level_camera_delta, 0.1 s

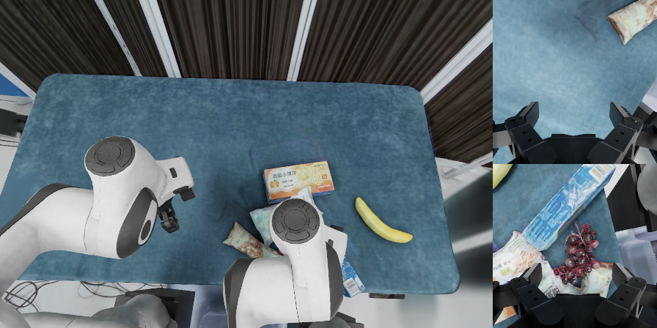R 130 731 64, 19 98 -3, -31 3 -95, 85. L -199 695 163, -1 100 1, 40 1 -92, 85. Camera 868, -1 93 37, 100 1 0

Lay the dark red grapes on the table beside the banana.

R490501496499499505501 L503501501499500499500
